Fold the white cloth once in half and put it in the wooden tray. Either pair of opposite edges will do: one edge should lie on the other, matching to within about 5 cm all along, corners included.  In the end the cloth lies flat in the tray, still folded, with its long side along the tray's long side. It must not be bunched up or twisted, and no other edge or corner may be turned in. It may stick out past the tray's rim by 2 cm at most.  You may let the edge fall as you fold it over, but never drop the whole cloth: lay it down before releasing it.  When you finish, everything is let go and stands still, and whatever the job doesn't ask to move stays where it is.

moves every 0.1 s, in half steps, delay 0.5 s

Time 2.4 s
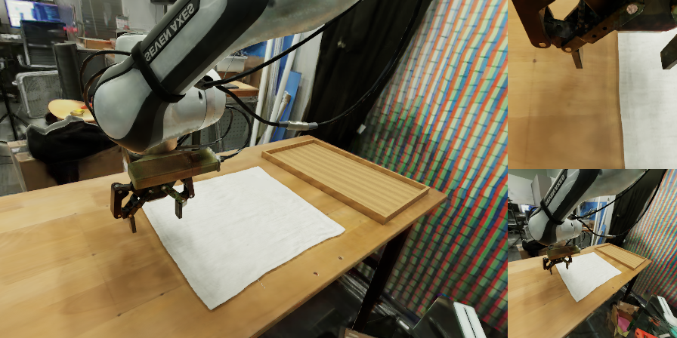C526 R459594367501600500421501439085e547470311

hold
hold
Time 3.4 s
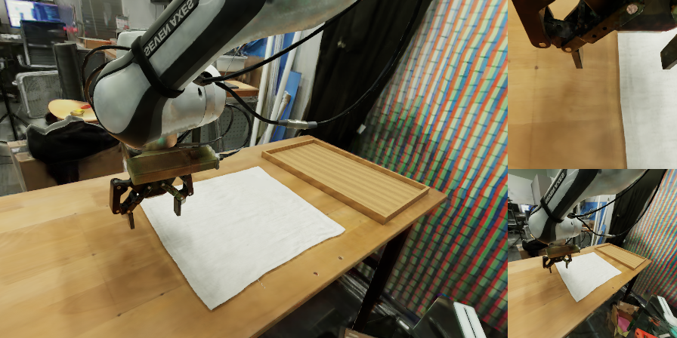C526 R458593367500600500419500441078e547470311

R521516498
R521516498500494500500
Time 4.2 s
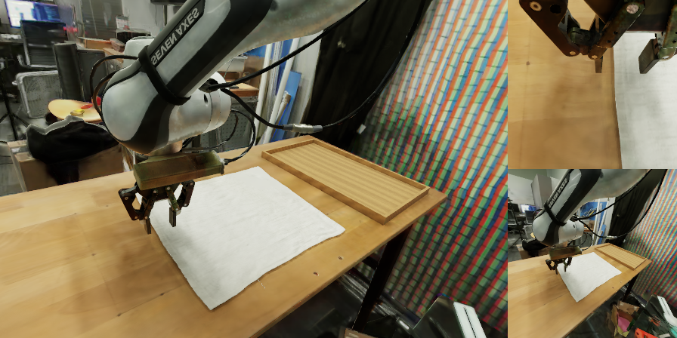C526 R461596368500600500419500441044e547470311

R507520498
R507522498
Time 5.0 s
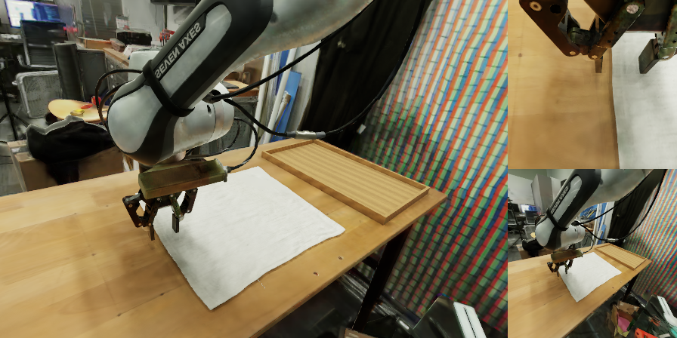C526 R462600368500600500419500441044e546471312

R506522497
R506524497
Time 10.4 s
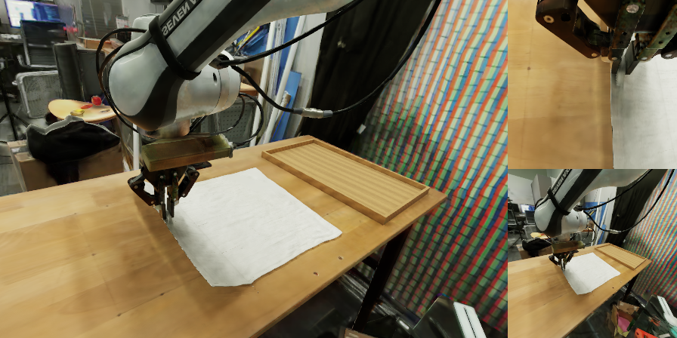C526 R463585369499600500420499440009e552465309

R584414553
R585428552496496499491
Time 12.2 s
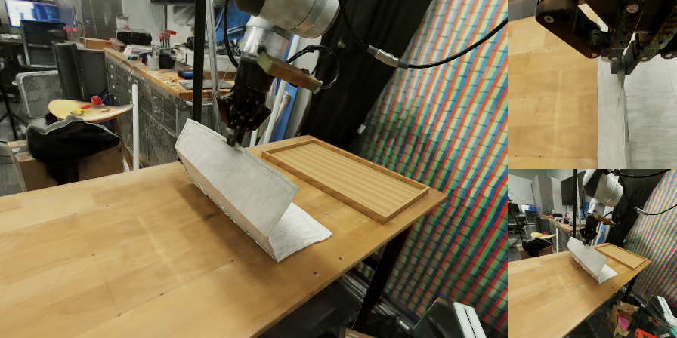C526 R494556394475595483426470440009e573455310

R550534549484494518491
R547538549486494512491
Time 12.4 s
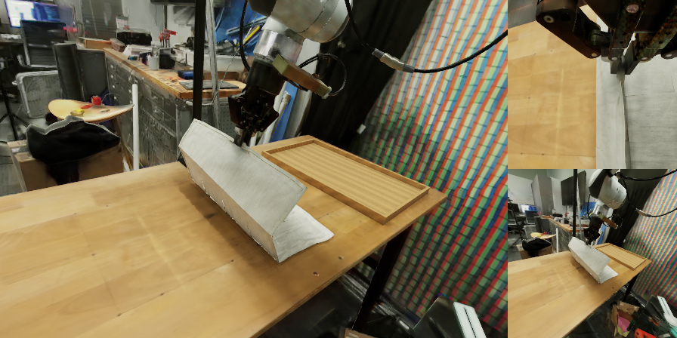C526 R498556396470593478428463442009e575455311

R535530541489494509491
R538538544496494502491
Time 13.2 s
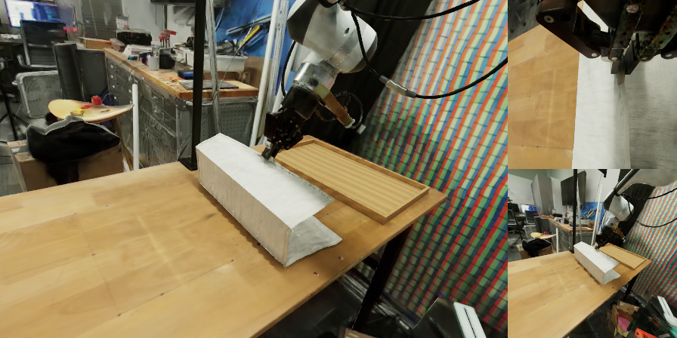C526 R514568406458585467435447446009e575462324

R535544530517498475491
R535546527519498474491
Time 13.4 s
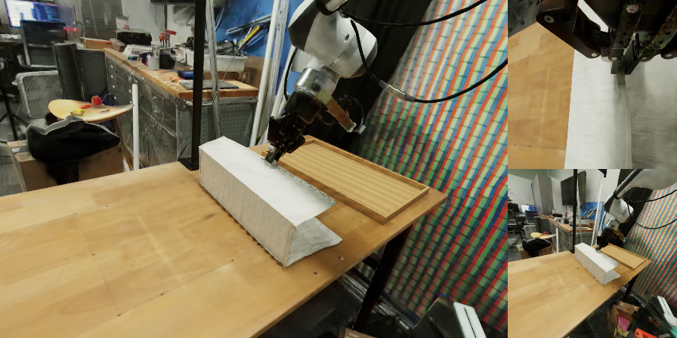C526 R517572409461587469434450444009e575463325

R536548523517498472491
R541558524520500470491
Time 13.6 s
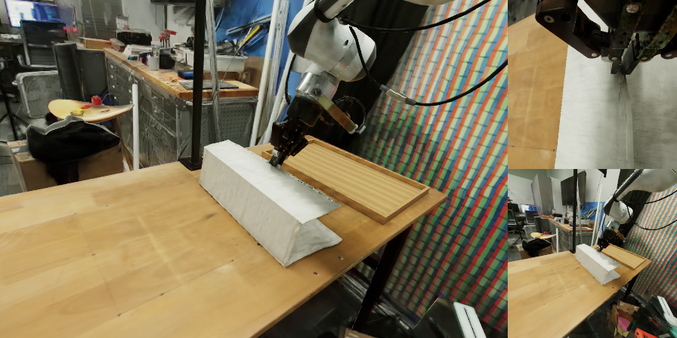C526 R520575412465589472432455441009e574464326

R542564525521500468491
R538562524521500468491
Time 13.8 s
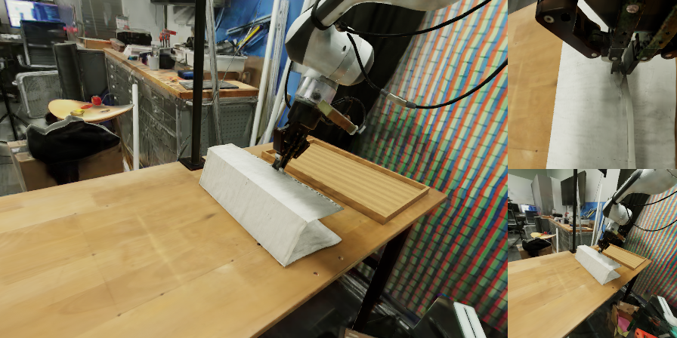C526 R522579415470593477431462438009e573464327

R530546517515500475491
R525538515513500480491
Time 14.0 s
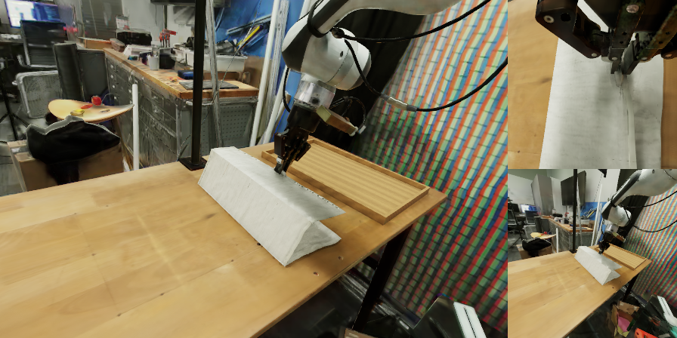C526 R524582416474594480430467437009e572465326

R523530516512500481491
R525528515511502483491
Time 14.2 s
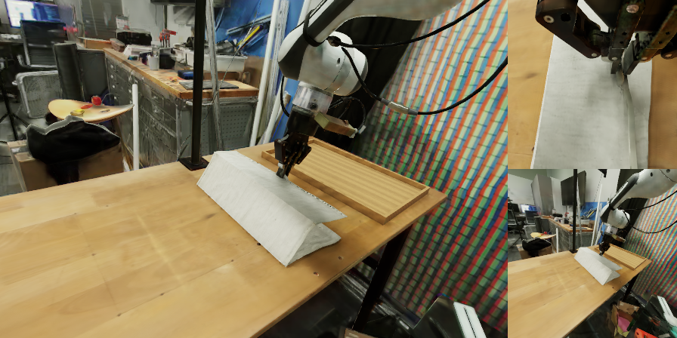C526 R526586418480597485428475435009e571465327

R522526515511502483491
R519522512511502485491
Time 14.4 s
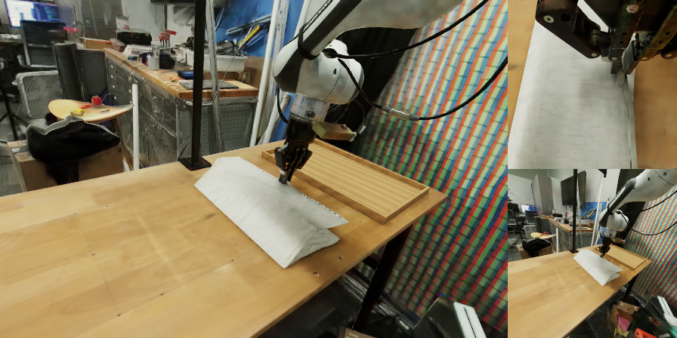C526 R528591419486598490427483434009e569466327

R516516509508500488491
R516514509507500490535
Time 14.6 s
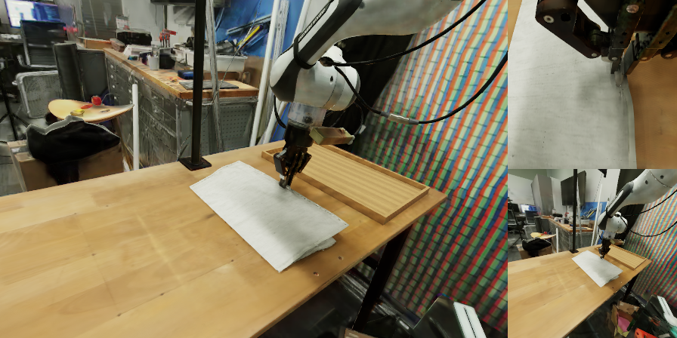C526 R529593420489599492427486433009e568467327

R517514511505502488535
R519516512507502487534
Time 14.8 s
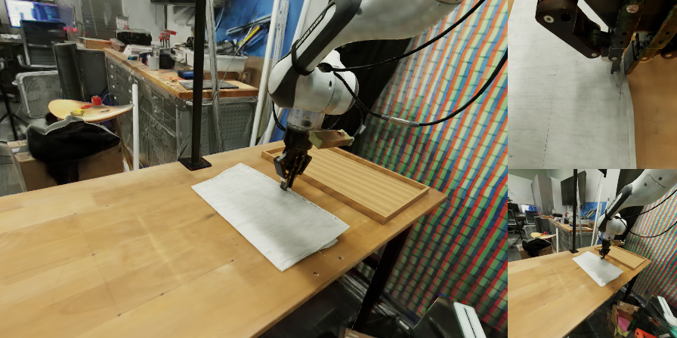C526 R530595420492599494427490433009e567467327

R515514511507502487525
R512510508507500490517
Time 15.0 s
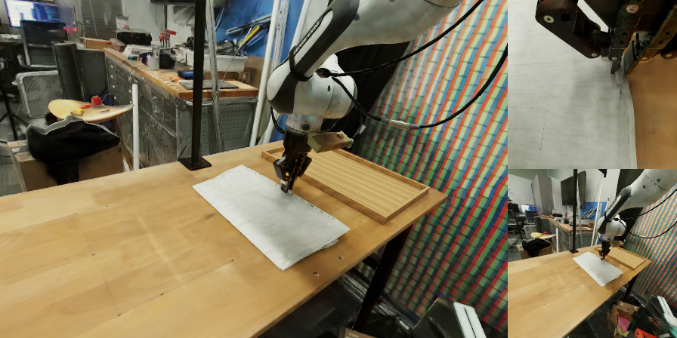C526 R530597421494600497427493433009e566468327

R510506507504500493509
R510502507503502494500
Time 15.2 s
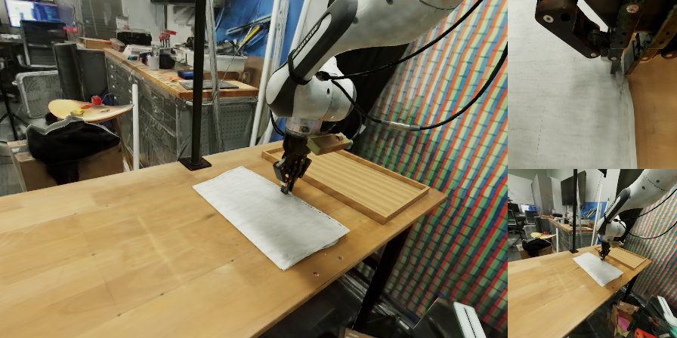C526 R531597421494600497427494432018e566468327

R512500505501502493500
R510500507503502494500
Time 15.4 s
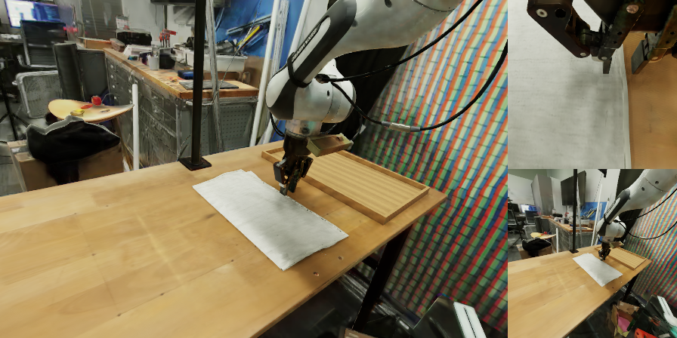C526 R531598421496600498426496433035e565468327

R507500504
R503502503
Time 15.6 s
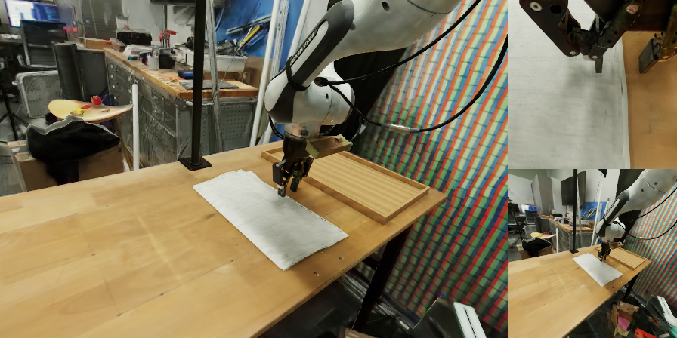C526 R531599421497600499426497432044e565469327

hold
hold
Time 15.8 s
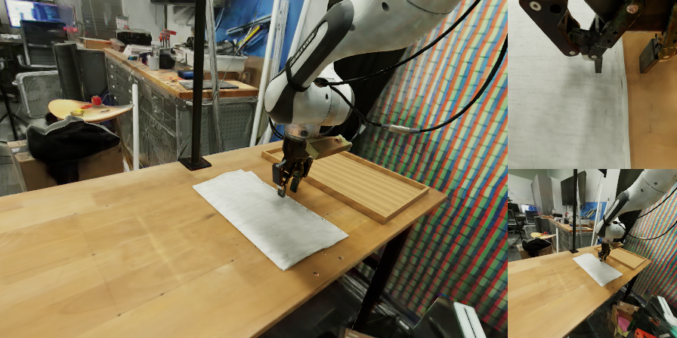C526 R532599422497600499426498432044e565469327

hold
R497502497
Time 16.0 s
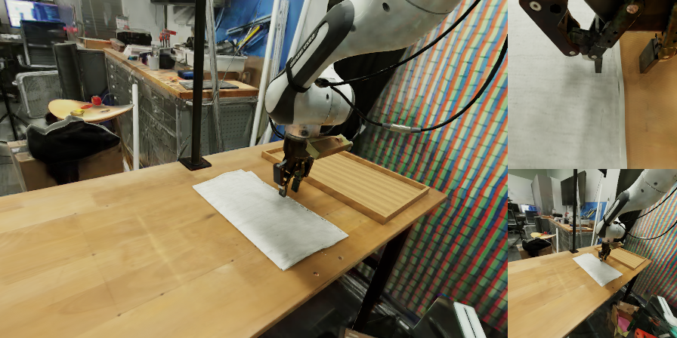C526 R532599422498600500426499433044e564469327

R493502496500502500500
R488502492500504500500
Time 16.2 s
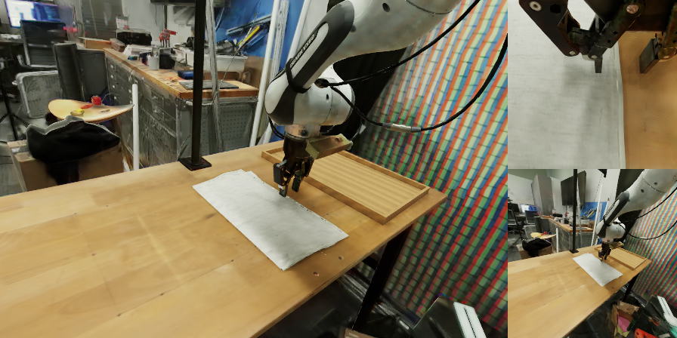C526 R533599422499600500426500433044e564469327

R487504488500506500500
R490510490
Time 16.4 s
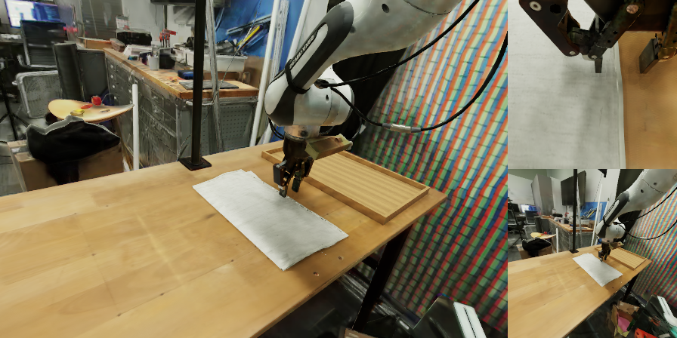C526 R533599422499600500426500433044e564469327

R495514493
R500514497
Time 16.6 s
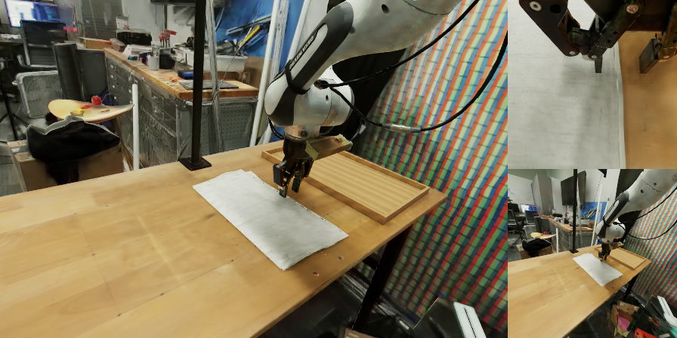C526 R532599422499600500426500433044e564469327

R501516499
R501518499
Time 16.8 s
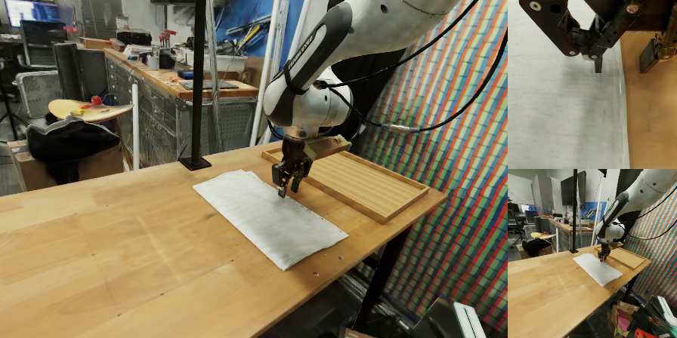C526 R531600421499600500425500434044e564469327

R501518499
R500500500
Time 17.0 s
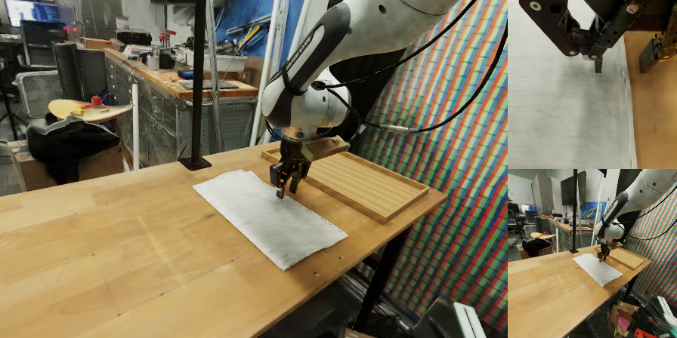C526 R530600421500600501424500435044e563469327

hold
hold
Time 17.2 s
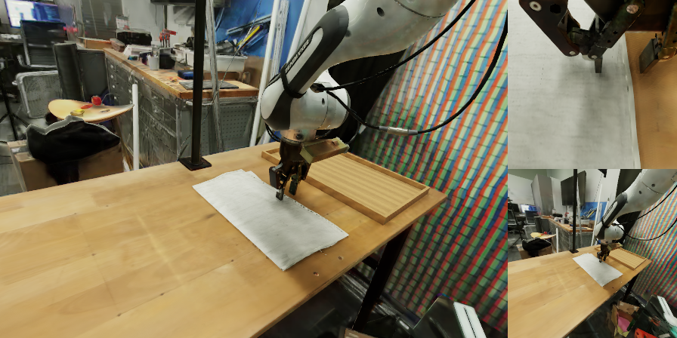C526 R531601421500600501424500435044e563469327

hold
R500500500500500500460
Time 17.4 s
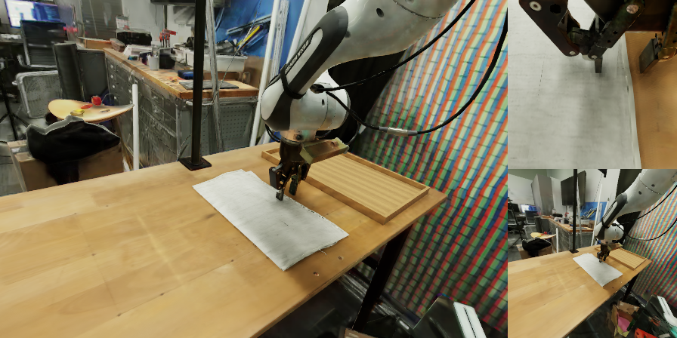C526 R531601421500600501424501435044e563470327

R500500500500500500460
R500500500500500500460
R503504500500500500468
R504504498499500499477
R498506496499500499485
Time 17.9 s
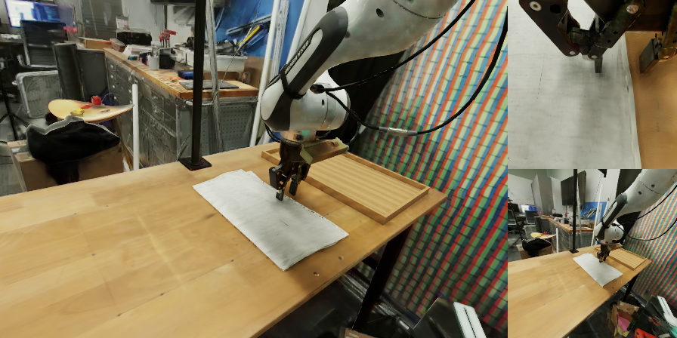C526 R530601421500600501424501435037e563469327

R500508494499500499486
R501512493499500499489
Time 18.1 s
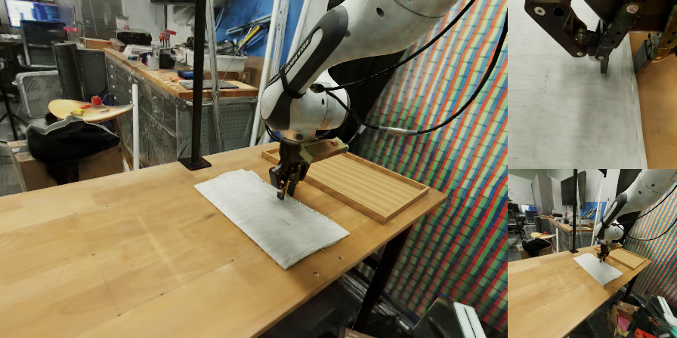C526 R531601421500600501424501435019e563469327

R501512493499498499491
R501512493499498499491
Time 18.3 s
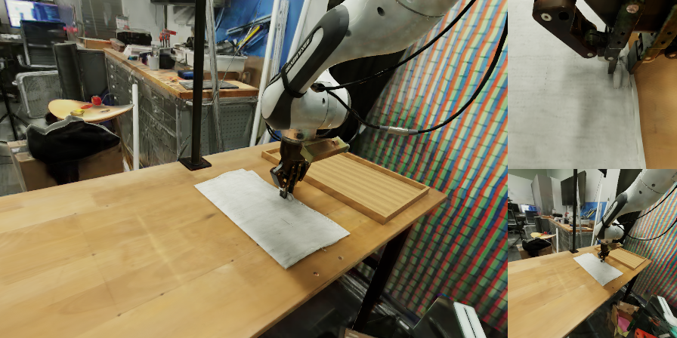C526 R531600422500600502424501435015e563469327

R501488493499498499491
R501464493
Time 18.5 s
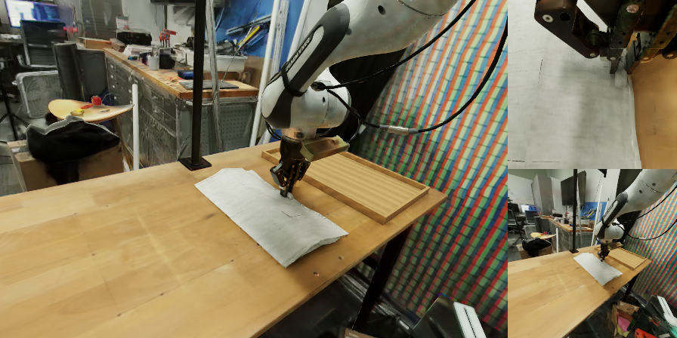C526 R530600422499600502424501435010e563469327

R506428497
R511396500
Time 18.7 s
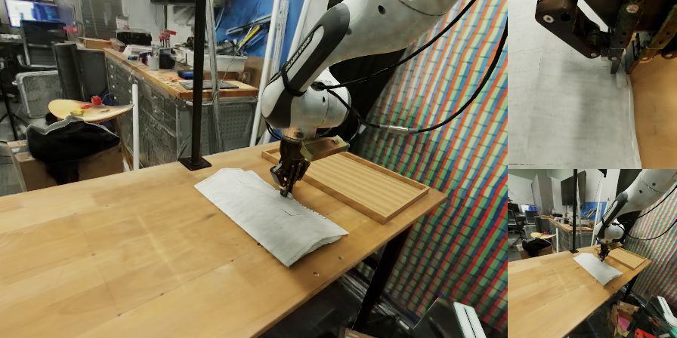C526 R530600422499600502424501435009e563469327

R510404501
R504424498
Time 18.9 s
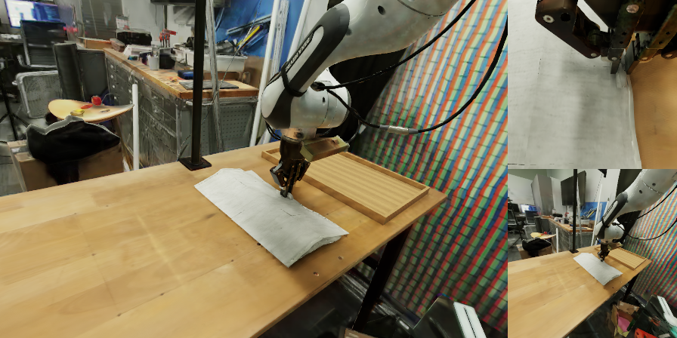C526 R530600422500600502424501435009e563469327

R500452494
R498474493
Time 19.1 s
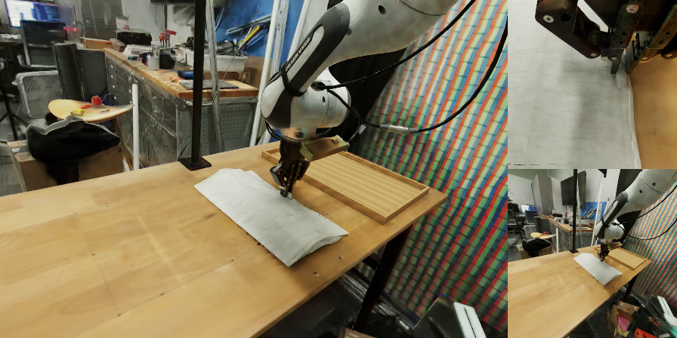C526 R531599422500600502424502435009e564468326

R498482493
R498482493
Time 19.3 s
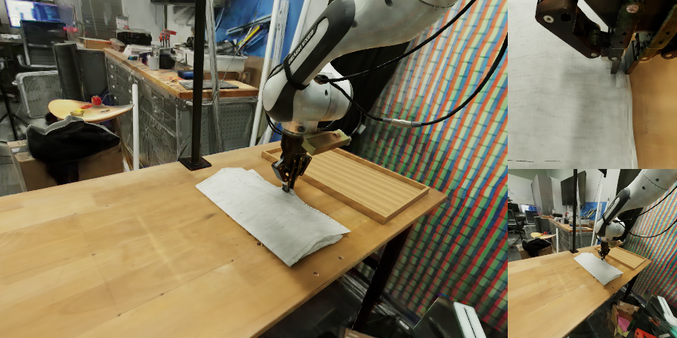C526 R532591423500600502424502435009e566466324

R497482494
R498482496
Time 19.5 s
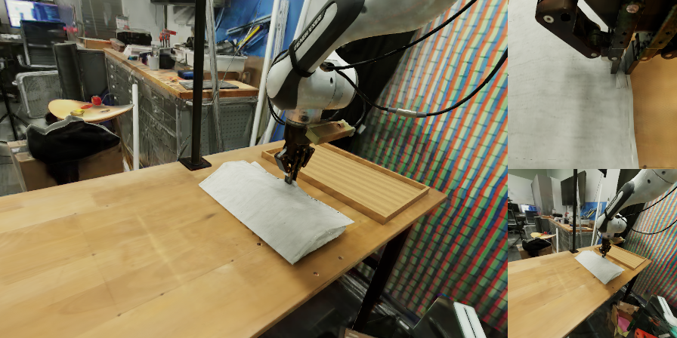C526 R532589423500600502424501435009e566465323

R499486499
R500492500
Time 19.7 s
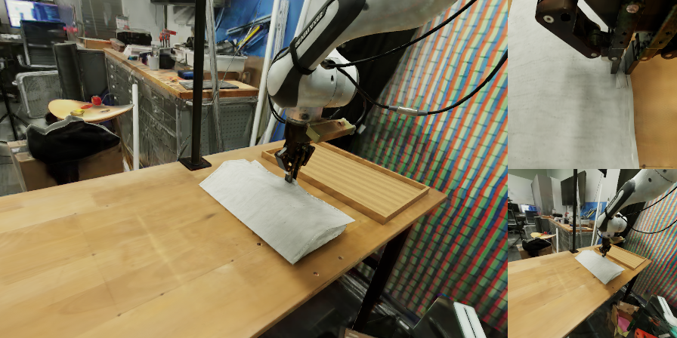C526 R532589423500600502424501435009e566465323

hold
hold
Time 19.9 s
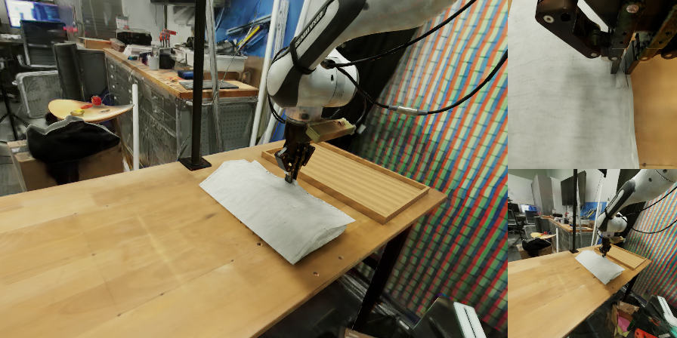C526 R532588422500600501424501435009e567464323

R501504501
R501504501
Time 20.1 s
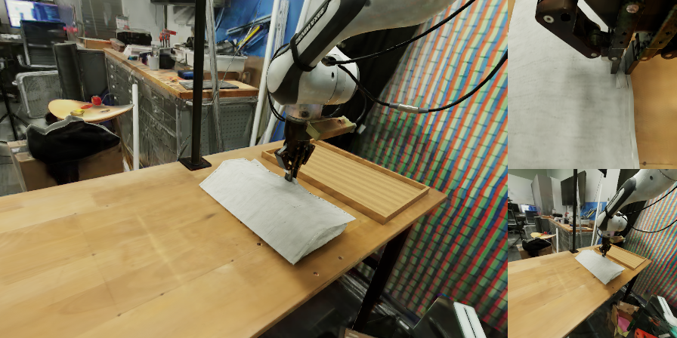C526 R532587422500600501424501435009e567464322

R500504500
R500504500
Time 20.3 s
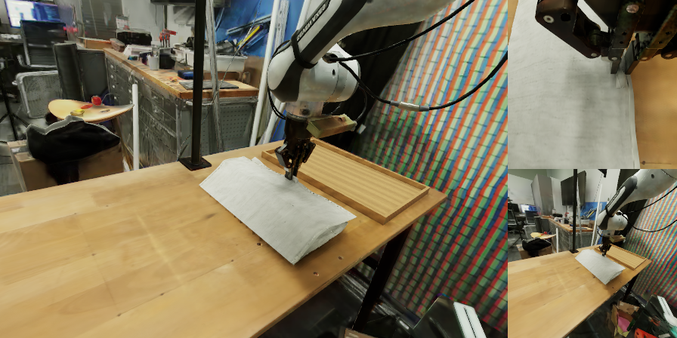C526 R532586422500600501424501435009e567464322

R500504500
R500504500
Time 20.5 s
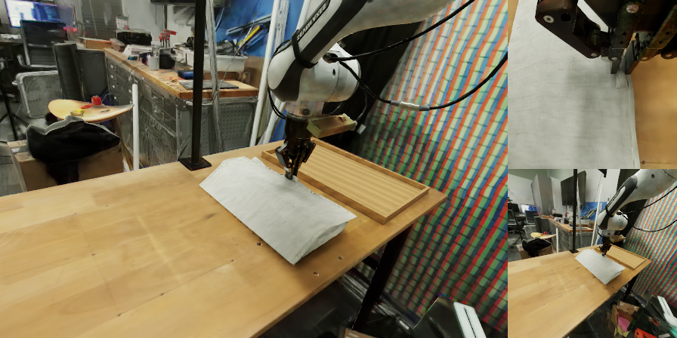C526 R532586422500600501424501435009e567464322

R500504500
R500504500
R500504500
R500504500
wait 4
R521492522
R543484542501500499491
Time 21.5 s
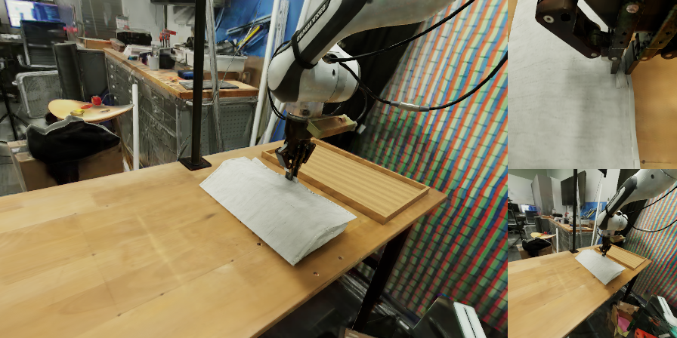C526 R532587422500600501424501435009e567464322

R559478557
R569474570500498497491
R573476574500498497491
R571480574501496496491
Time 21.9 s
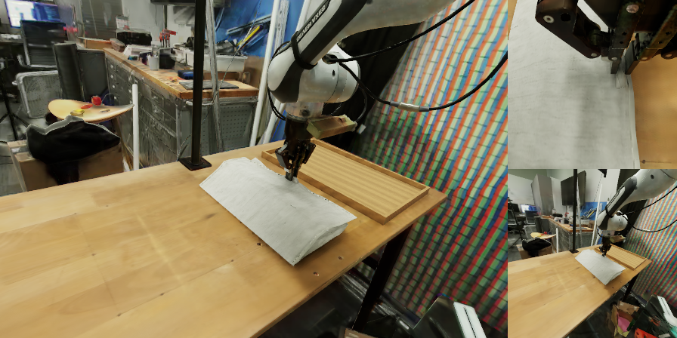C526 R532587422500600501424501435009e567464322

R568486574501496496491
R566490575501494496491
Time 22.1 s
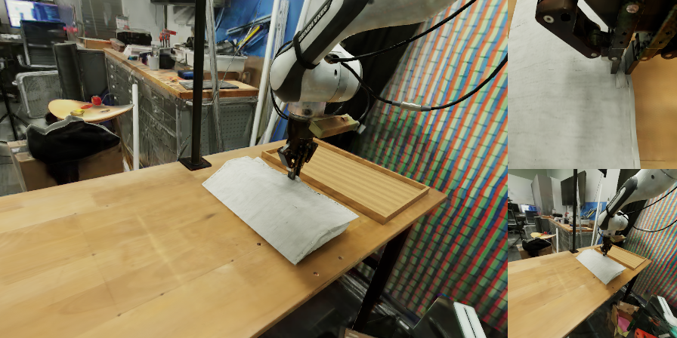C526 R536585425501600502423502436009e568464323

R564494575498494496491
R567496578498494496491
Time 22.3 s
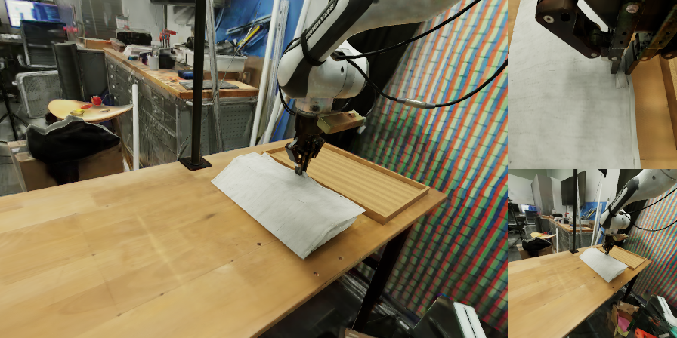C526 R543583430502600503423503436009e569464325

R568498580501496496491
R567500578
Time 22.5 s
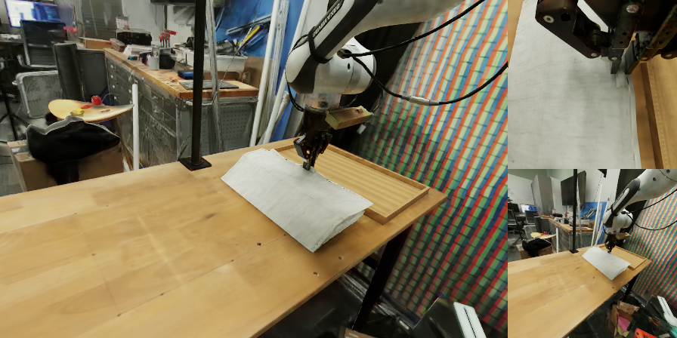C526 R547582434503600504423505437009e570465326

R567504578501496496491
R568506580500496497491
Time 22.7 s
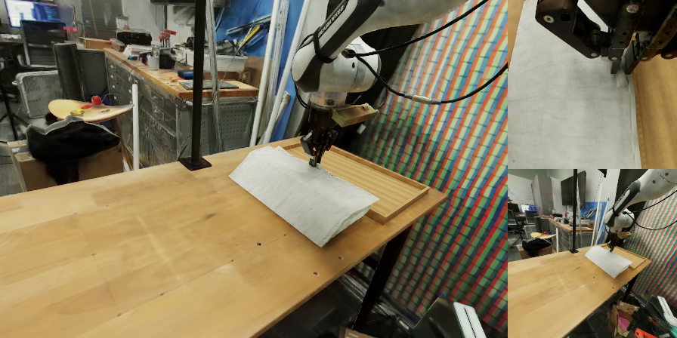C526 R552581439504600505423506436009e571467328

R567508578500494497491
R567512578500494497491
